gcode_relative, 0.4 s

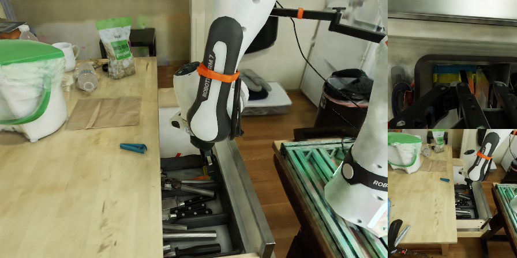R 321 -208 -138, -19 1 -98, -9 100 3, 24. Camera 422 370 459, -7 -80 -60, -100 9 0

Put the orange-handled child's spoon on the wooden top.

G91 G1 X-0.3 Y0.4 Z-8.2 A0.0 B0.0 C0.0 S24.5
